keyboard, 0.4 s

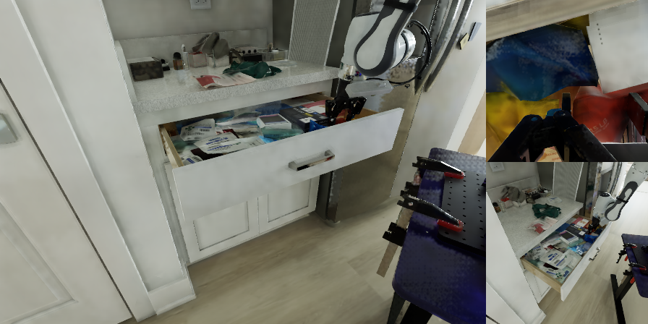R 338 340 815, -3 99 13, -98 0 -19, 57. Camera 194, -3 51 86, 100 6 0

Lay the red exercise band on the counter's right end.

> x1
